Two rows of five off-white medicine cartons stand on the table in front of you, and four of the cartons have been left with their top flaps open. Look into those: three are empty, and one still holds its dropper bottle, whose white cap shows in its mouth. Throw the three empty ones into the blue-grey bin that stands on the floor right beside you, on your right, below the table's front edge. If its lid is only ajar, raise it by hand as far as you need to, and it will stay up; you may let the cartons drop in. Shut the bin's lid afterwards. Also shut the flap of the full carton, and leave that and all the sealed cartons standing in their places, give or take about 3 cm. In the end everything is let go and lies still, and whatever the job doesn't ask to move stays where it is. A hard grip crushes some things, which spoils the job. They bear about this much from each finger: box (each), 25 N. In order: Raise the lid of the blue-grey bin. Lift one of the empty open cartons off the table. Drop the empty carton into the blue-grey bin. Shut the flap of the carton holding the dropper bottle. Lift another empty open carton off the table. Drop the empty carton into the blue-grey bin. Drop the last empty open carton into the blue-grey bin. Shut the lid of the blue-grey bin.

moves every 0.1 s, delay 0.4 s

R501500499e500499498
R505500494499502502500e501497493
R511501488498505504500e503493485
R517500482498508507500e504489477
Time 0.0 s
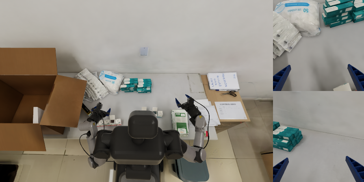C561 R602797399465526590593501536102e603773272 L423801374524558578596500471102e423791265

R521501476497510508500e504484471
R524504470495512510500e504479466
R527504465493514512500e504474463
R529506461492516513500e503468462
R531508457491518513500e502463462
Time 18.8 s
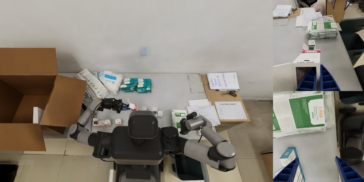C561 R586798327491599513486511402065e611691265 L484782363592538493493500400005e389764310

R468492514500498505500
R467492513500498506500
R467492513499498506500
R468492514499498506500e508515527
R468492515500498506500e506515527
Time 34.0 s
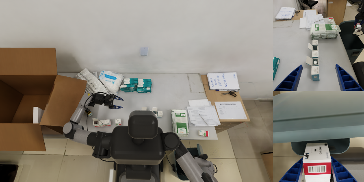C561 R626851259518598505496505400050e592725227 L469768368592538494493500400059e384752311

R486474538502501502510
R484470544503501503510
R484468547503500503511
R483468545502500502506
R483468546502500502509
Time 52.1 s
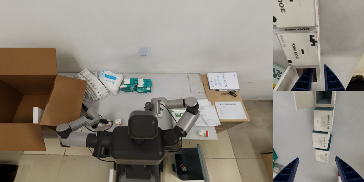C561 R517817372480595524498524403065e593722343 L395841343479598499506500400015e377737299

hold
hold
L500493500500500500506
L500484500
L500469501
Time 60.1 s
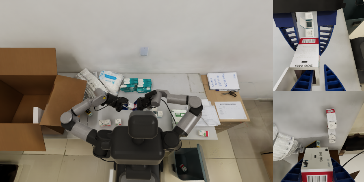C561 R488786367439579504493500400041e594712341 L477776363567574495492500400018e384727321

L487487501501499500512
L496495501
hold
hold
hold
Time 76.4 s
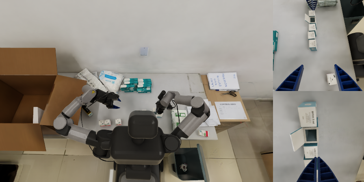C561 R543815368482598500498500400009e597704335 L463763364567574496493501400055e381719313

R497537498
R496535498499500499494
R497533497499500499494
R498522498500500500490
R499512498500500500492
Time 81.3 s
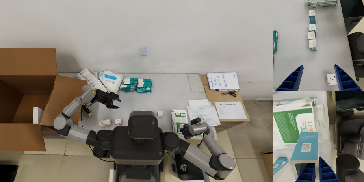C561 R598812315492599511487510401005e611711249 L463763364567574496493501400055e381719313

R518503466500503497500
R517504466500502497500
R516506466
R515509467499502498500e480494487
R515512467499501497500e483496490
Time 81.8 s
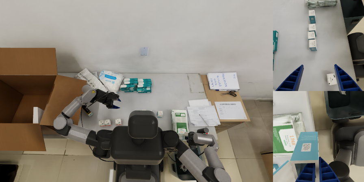C561 R605813300496599513488512402005e599709235 L463763364567574496493501400055e381719313

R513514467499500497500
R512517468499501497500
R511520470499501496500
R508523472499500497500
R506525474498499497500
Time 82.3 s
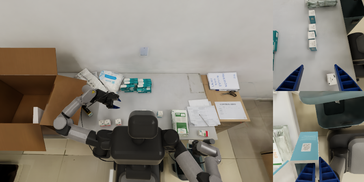C561 R613817282502599512489512401005e587708227 L463763364567574496493501400055e381719313

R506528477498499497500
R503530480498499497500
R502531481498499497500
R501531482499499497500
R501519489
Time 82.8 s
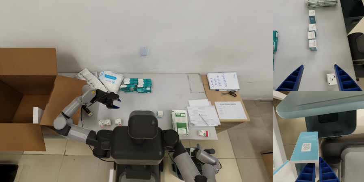C561 R618829269509599509492510401005e582713223 L463763364567574496493501400055e381719313

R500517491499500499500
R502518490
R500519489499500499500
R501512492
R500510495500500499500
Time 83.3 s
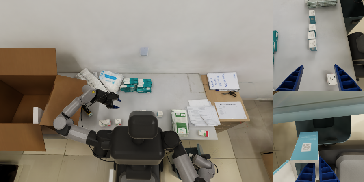C561 R619840261514599507494508400005e581721222 L463763364567574496493501400055e381719313

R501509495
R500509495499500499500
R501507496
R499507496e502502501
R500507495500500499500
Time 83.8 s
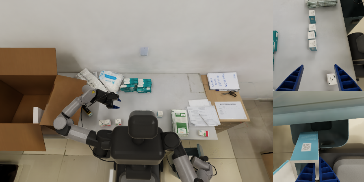C561 R620847257516599506495507400005e580726221 L463763364567574496493501400055e381719313

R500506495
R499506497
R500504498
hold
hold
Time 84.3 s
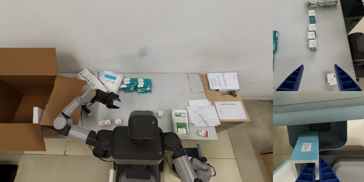C561 R620850255518598505496506400005e579729221 L463763364567574496493501400055e381719313

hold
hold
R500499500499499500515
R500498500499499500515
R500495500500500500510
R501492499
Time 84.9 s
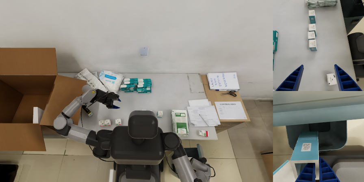C561 R620851255518598505496506400005e579729221 L463763364567574496493501400055e381719313

R512483506500498498500
R522476513501496496500
R531469517502495495500
R535466517503496495500
R537472513504497496500
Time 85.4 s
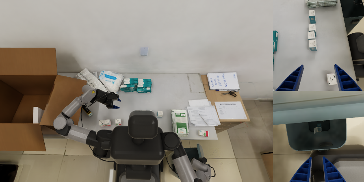C561 R621848255518598505496506400019e580726221 L463763364567574496493501400055e381719313

R535480507504498497500
R535489501504499498500e518488513
R536494501505499499500e516498511
R527511497
R518525499
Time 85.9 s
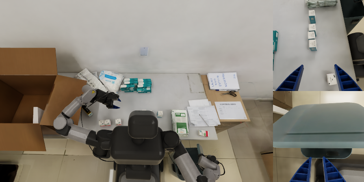C561 R636835263523596513503513401019e587719225 L463763364567574496493501400055e381719313

R502533501
R497533501
R484528500
R475523499500501502500
R468521499
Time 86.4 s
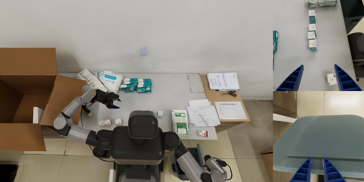C561 R647840262524595517504517402019e592722228 L463763364567574496493501400055e381719313

R469521499499500502500
R469522500
R470523500499500502500
R471525500
R473526500499500501500
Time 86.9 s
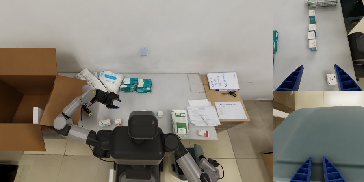C561 R637854262523596516503516401019e590732226 L463763364567574496493501400055e381719313

R475527499
R476528499499501502500
R478529499e491523504
R480530499499500502500
R481531499
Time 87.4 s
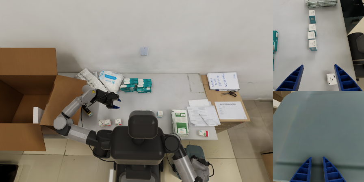C561 R624866262522596515504514401019e582743224 L463763364567574496493501400055e381719313

R483532499498500501500
R485533500
R486533501499501502500
R488533500
R490533500499500501500
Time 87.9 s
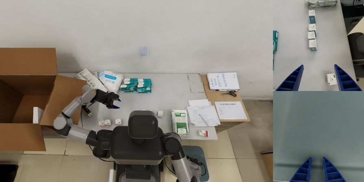C561 R615881261520597513504512401019e577754227 L463763364567574496493501400055e381719313

R493521500
R496518500
R498519499499500501500
R496520499
R499513501
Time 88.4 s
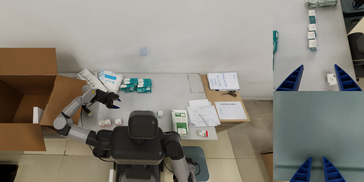C561 R610895262518598511503511401019e576766233 L463763364567574496493501400055e381719313

R499511500
R499510500499499500500
R499509500
R500508500
R499507500
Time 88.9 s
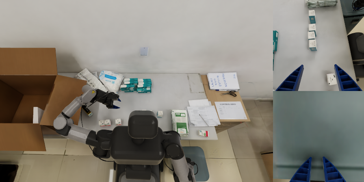C561 R609903261518598510503510401019e577771238 L463763364567574496493501400055e381719313

R500506500
R500506500
R500506500
R500503500
hold
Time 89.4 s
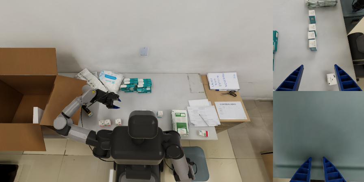C561 R609907261517598510503510400019e578774242 L463763364567574496493501400055e381719313

hold
hold
R501501499
R501502499
R500503500
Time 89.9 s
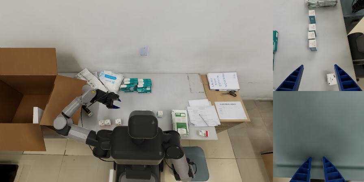C561 R609909262517598510503509400019e578775243 L463763364567574496493501400055e381719313

R500503500
R500503500
R500503500
R500503500
R500500500
R500500500
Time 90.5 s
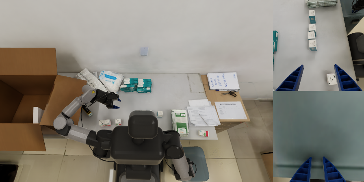C561 R609910261517598510503509400019e579776244 L463763364567574496493501400055e381719313

R500499500
R500499500
hold
R499487499
R499475499
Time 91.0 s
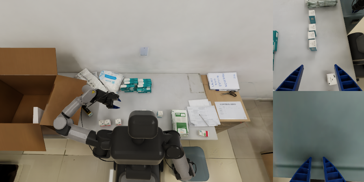C561 R609910261517598510504509401019e579775244 L463763364567574496493501400055e381719313

R502458499501502500525
R502448499501501500525
R502446498500501499535
R501448499500501499522
R501469500501501500512e501475486
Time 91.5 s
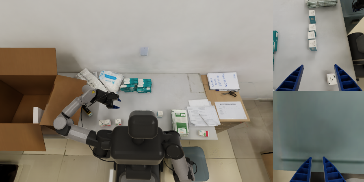C561 R608901262517598510504509401030e576770237 L463763364567574496493501400055e381719313

R502489498e505489496
hold
hold
hold
hold
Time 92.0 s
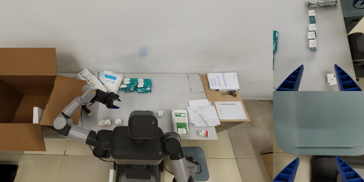C561 R609882262518598510503510401064e573757226 L463763364567574496493501400055e381719313

hold
hold
hold
hold
hold
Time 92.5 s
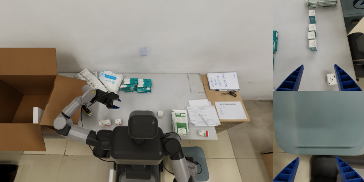C561 R609882261517598510503510401064e574756226 L463763364567574496493501400055e381719313

hold
hold
hold
hold
hold
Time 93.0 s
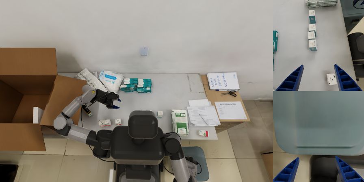C561 R609882261517598510503510401064e574756226 L463763364567574496493501400055e381719313

hold
hold
hold
hold
hold
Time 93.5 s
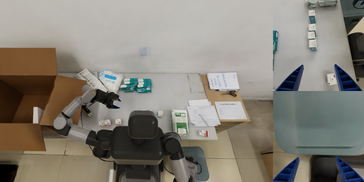C561 R609882261517598510503510401064e574756226 L463763364567574496493501400055e381719313

done
